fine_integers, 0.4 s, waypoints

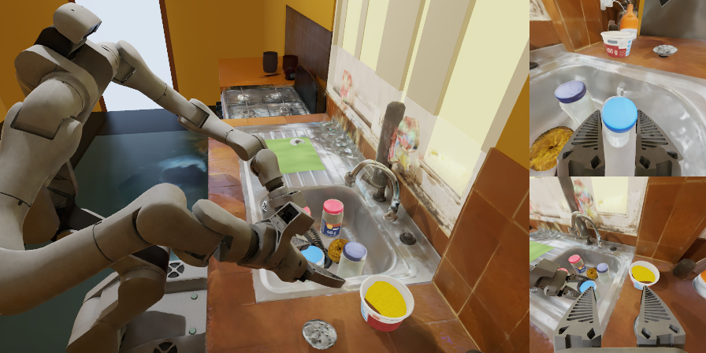R 526 -391 299, 70 29 -66, 38 -93 0, 110. L 562 -225 112, 34 -71 -62, -90 -43 0, 81. Camera 335 -846 858, 11 82 -56, 99 -14 0
52583,-39083,29932,-26712,-5188,-12125,10975,56238,-22524,11191,20951,-13200,10101,8102

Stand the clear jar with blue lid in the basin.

52533,-39040,29860,-26641,-5249,-12218,11073,55991,-22430,11019,20948,-13235,10071,10430
